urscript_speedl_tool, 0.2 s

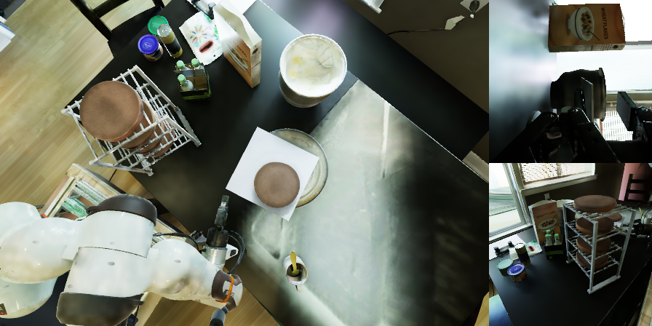R -103 850 -35, 19 2 98, 2 -100 1, 40. Camera 968, -4 99 11, 100 4 0

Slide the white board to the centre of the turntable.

speedl(in_tool([-0.001, -0.002, 0.037, -0.03, 0.00, 0.00]), a=5)
rq_move(140)
